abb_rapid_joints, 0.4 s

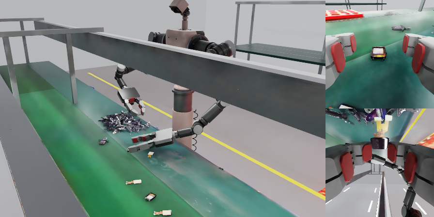R joints -79 72 -122 83 84 -65 -84, 318 -68 109, -6 89 -46, -100 -5 3, 30. L joints -70 -90 109 -62 20 -31 -9, 501 228 40, 83 -48 -27, -51 -86 -2, 106. Torso joints 126. Base. Camera 1060 1715 855, -43 -83 -34, -89 46 0
T_ROB_R: MoveAbsJ [-79.3,72.4,-122.3,83.0,83.6,-65.4,-84.5], vmax, fine, tool0;
T_ROB_R: g_MoveTo 29.7;
T_ROB_L: MoveAbsJ [-69.7,-89.6,108.8,-62.5,20.2,-31.3,-8.7], vmax, fine, tool0;
T_ROB_L: g_MoveTo 106.0;
Set_torso [126.0];
Set_base [0.0,0.0,0.0];

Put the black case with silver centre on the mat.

T_ROB_R: g_MoveTo 29.4;
T_ROB_L: MoveAbsJ [-70.9,-90.0,108.8,-60.3,19.6,-31.9,-8.1], vmax, fine, tool0;
